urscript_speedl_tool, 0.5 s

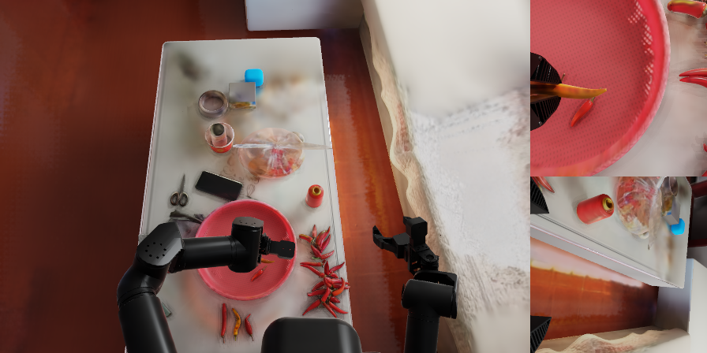R 373 1227 424, -25 57 79, 96 1 30, 94. L -45 1342 336, 1 100 2, -15 2 -99, 10. Camera 1440, -1 90 43, 100 1 0

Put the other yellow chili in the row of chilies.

speedl(in_tool([0.000, 0.000, 0.000, 0.00, 0.00, 0.00]), a=5) # right
rq_move(0) # right
speedl(in_tool([0.001, 0.001, 0.001, -0.01, 0.01, 0.00]), a=5) # left
rq_move(254) # left
